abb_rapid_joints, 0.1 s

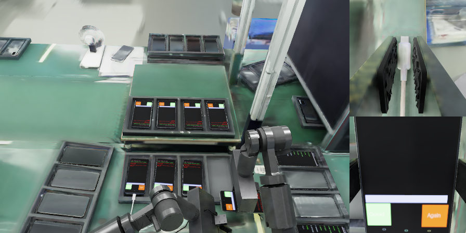R joints 141 -104 -94 -73 -13 124 96, 488 -188 59, 2 -8 -100, -100 -1 -2, 74. L joints -109 -106 152 -85 -27 69 24, 399 -148 16, 1 -67 -74, -100 -2 0, 12. Camera 23 47 914, 71 -2 -71, 0 -100 3
T_ROB_R: MoveAbsJ [140.7,-104.1,-94.3,-72.7,-12.6,124.0,96.0], vmax, fine, tool0;
T_ROB_R: g_MoveTo 73.7;
T_ROB_L: MoveAbsJ [-109.2,-105.7,151.6,-85.2,-27.1,68.8,24.2], vmax, fine, tool0;
T_ROB_L: g_MoveTo 12.0;

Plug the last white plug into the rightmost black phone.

T_ROB_R: g_MoveTo 62.0;
T_ROB_L: MoveAbsJ [-109.1,-105.7,151.6,-85.3,-27.1,68.7,24.2], vmax, fine, tool0;
T_ROB_L: g_MoveTo 0.0;
